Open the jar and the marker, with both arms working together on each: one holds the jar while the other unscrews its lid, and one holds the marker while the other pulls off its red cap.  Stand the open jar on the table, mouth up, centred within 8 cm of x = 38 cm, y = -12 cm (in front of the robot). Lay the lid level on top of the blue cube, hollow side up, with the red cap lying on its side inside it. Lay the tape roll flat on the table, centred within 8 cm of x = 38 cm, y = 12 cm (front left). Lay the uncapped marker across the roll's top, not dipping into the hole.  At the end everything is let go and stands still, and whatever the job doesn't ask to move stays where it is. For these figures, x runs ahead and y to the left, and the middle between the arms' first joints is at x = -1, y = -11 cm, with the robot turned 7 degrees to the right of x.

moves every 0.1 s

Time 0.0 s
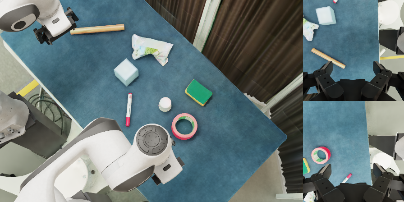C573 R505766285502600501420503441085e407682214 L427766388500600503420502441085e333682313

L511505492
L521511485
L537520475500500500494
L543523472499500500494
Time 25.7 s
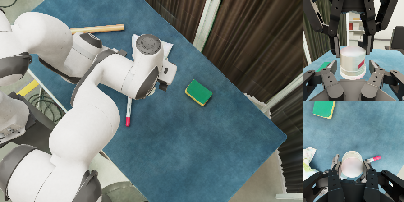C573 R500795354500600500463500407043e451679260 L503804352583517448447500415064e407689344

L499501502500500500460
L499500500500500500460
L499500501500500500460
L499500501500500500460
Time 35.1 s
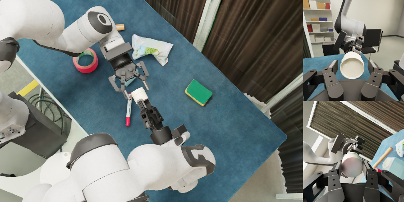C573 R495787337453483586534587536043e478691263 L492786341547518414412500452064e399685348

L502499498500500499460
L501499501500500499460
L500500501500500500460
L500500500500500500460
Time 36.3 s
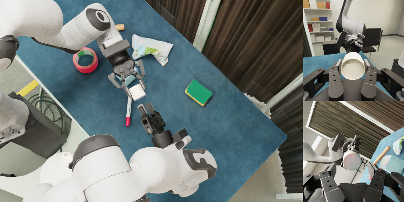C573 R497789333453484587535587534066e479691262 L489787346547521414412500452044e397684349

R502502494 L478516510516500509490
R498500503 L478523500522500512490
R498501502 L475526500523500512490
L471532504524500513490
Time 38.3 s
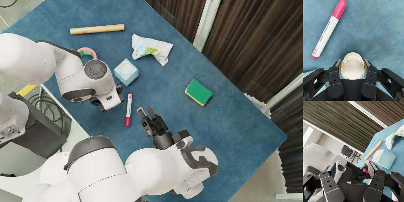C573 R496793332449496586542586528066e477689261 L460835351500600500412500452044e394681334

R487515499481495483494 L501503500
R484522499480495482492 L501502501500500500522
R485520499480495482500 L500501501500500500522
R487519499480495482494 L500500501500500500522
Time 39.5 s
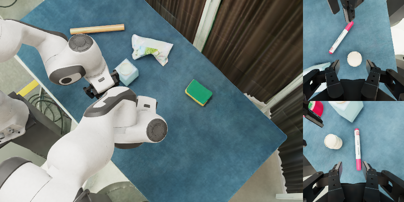C573 R482817331470589534593535490042e447676252 L461812351511598485415502447057e368675343

R493520497481495482500 L478463518480494487494e432503519
R497519497482496484500 L472477525482495488490e443507514
R500517497484497485500 L472483525484496489495
R502513499487498487500 L475490522487497492492
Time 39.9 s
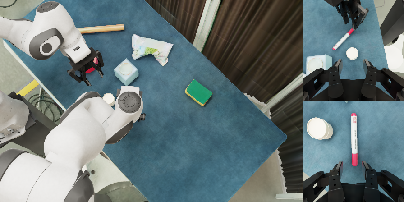C573 R479825330491599508599510492040e447678259 L451801361530588463421502439045e343677350

R503511499490498489500 L479490519489497493500
R503505500495499494500 L485492513492498495495
R502501500 L488494510493499496500
R501498501 L494498504497500498500
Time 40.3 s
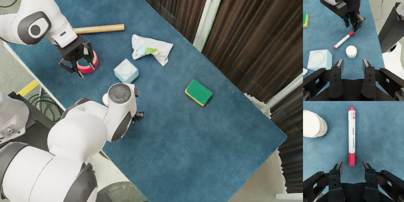C573 R479829329500600499600500494040e448679262 L444797368539579453423500436040e333680351

hold
L501500498
hold
hold
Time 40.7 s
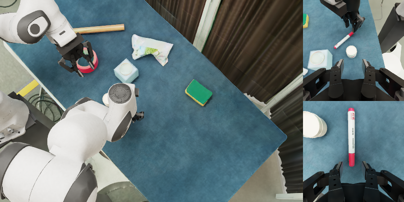C573 R479828330500600499600500494040e448679262 L443797368539579453423500436040e333680351

hold
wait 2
R499510500500500500495
R499520501500500500495
R500525502501500500493
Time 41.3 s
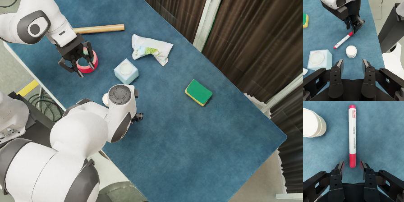C573 R479831329500600499600500494035e449680264 L444797368539579453423500436040e333680351

R502522503
R502512502
R501508501
R501505501500500500468
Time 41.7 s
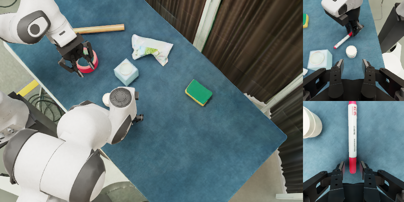C573 R479838329500600500600500494031e451683270 L443797368539579453423500436040e333680351

R501503501500500500468
R501501502500501500471
R501501502500500500481
R501501501500500500486
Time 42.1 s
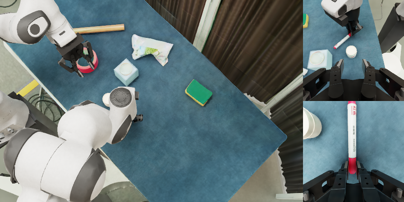C573 R479838330500600500600500493015e451683271 L443797368539579453423500436040e333680351

R501501500500500500486
R501501500500500500486
hold
hold
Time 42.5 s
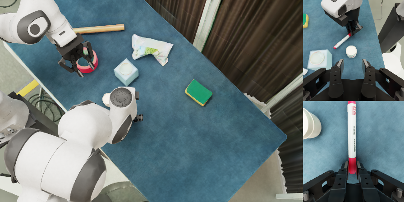C573 R479838330500600500600500493015e451683270 L443797368539579453423500436040e333680352

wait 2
R500489500 L499499512
R500478500 L498497525
R500456500500494500490 L497495545
R499444498500488500490 L496494554
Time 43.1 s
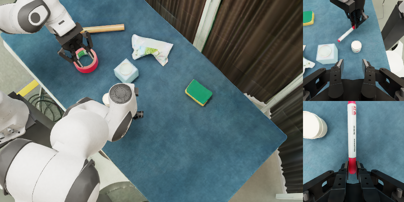C573 R480827331500600500600500500015e448679263 L442796380540579454424501436040e337679353

R495444508499484500490 L497494559
R492451520499482500490 L498494556e544492506
R487467539499483500490 L500496552e552493504
R485478547500484501490 L502497549
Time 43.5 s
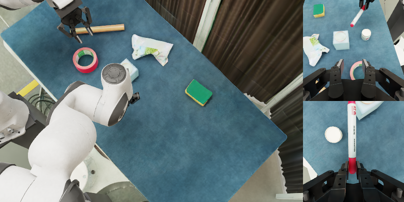C573 R476809341501600500597500525015e443676254 L441794403539579454423500436040e354677355

R484488552500485501490 L512503525
R485492553500486501490 L521509503
R485490553499486500490 L521512487
R485490553499486500490 L513509490
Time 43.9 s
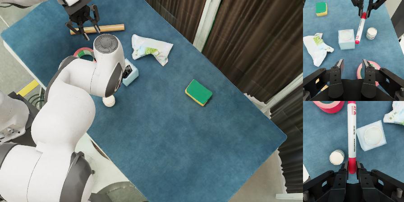C573 R469806363500600500589500546015e445680266 L448797405538580453423500436040e370676353

R486490549499487500490 L505502495
R488491545500488500490 L501500498
R490492536500490500490
R490492531500492500490
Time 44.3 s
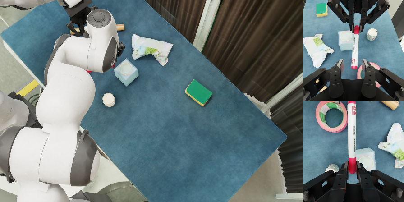C573 R464804381500600500580500560015e447685277 L448797404539579453423500436040e370676353

R494494522499494499490
R496494517499495499490
R497496508
R499497502
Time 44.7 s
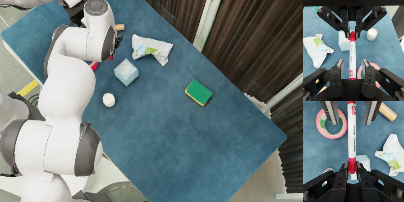C573 R463803387500600499577501564015e448688281 L448797404539579453423500436040e370676353

R500497498
R500497499
R500497499
R500497499
R500498499
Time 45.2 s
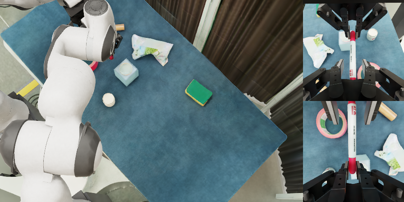C573 R463802387500600499577500564015e448688281 L448797404539579453423500436040e370676353

hold
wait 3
L503506497
L506511493499500500500
L507517490499500500494
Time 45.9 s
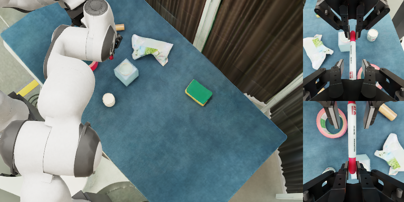C573 R463802387500600499577500564015e447688280 L449799403539579453423500436040e373677352

L508516491500500500494
L506512493500499500494
L505510495
L503506498500500500467
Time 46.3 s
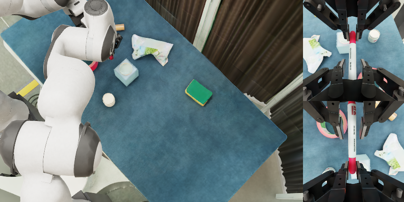C573 R463802387500600499577500564015e447688280 L452804399540578452423500436031e381678350

L501503500501500500468
L500499501500500500470
L499499501500500500479
L499500500500500500484
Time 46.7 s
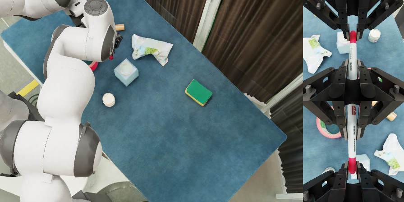C573 R463802387500600499577500564015e447688280 L453805399540578452423500436016e382678350

L499500500500500500485
R504500495 L499500500500500500485
R508500490
R511500486
R514501484 L498500503
R515501483 L496501506
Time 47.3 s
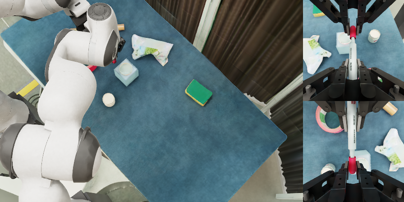C573 R467802382501600499577500564015e448686278 L452805399540578452423500436016e382678350

R511500487 L498500503
R502500496 L494502504
L486503513
R510507501 L471515506
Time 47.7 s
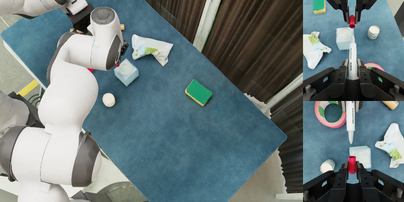C573 R469802380501600499577500564015e448686276 L448806402540579453423500436016e383678350

R520515502 L465524493
R524526503 L467533482
R520530505 L475530484
R508525504 L485527489
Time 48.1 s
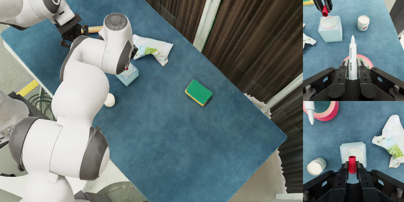C573 R477812380500600499577500564015e452689281 L436817396540578452423500436016e386679351

R503518503 L490527492
R500508502 L496522497
R500502502 L499518499e520509503
L501508502e507504504
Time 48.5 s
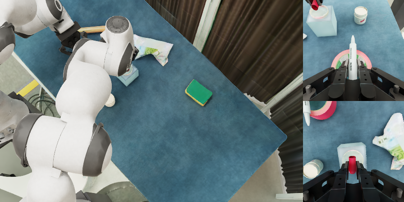C573 R477816380500600499577500564015e453691283 L434826395539579452423500436016e395683351

L500502502
hold
hold
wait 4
R500505501 L501504500501500501490
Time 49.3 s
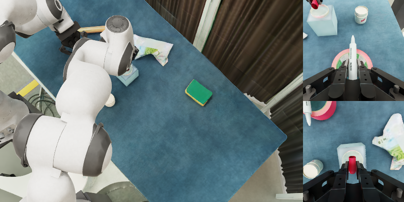C573 R477816380500600499577500564015e453691283 L434826395540579452423500436016e395683352

R499510502 L502508501
R499510502 L502508501
R500506502 L501506501
R501502500 L501502501
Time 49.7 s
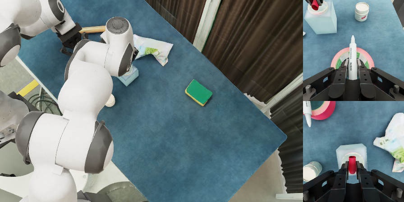C573 R477819381500600499577501564015e454692284 L434828395539579453423500436016e398685351

L500502501
R500502500501500500514 L501502500500501500515
R500501500501500500511 L501502500500501500515
R500501500500500500511 L501501501500500500515
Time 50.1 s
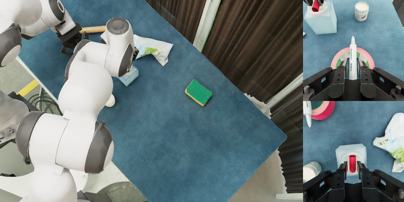C573 R477819381500600499577500564024e454692284 L434829395539579453423500437026e398684351

L500501501500500500508
R500488500 L500489500
R500477500 L500478500
R499462499500500500540 L498464502500500500523
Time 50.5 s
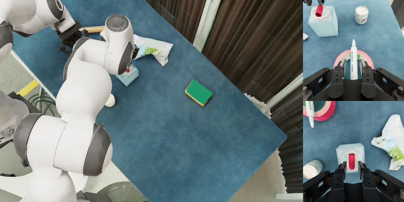C573 R477813381501600499577500564027e453690282 L434823396539579453423500437032e390682351

R499457498500500501540 L495460503500499500523
R499463499500500501540 L495463503500500500540
R499470499500500501540 L495469503500500500533
R499479500500500501539 L495479503500500501536
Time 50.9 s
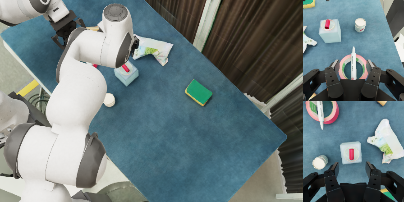C573 R477799381500600500577500564060e451686276 L433809397539579453423500436061e362676355

R498483499500500501530 L497485502501500501528
R500491499500500500521 L499494500501500501520
R499498499500500500512 L500499499500500500512e499499498
R499502499
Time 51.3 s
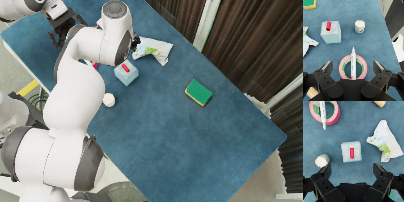C573 R477795381500600500577500564085e450685274 L432806398539579453423500436085e355676355

hold
hold
hold
hold
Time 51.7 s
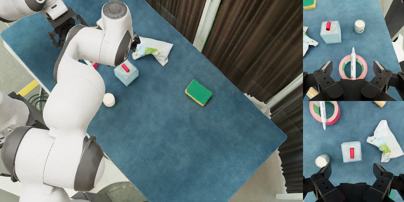C573 R477795381500600500577500564085e450685275 L432806398539579453423500436085e356676355

hold
hold
hold
hold
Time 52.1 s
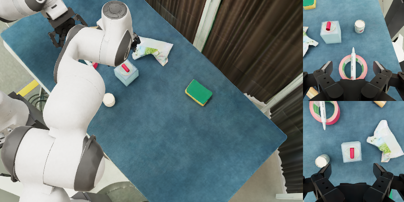C573 R477795381500600500577500564085e450685275 L432806398539579453423500436085e356676355

hold
hold
hold
hold
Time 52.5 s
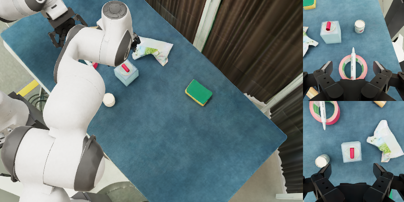C573 R477795381500600500577500564085e450685275 L432806398539579453423500436085e356676355

done
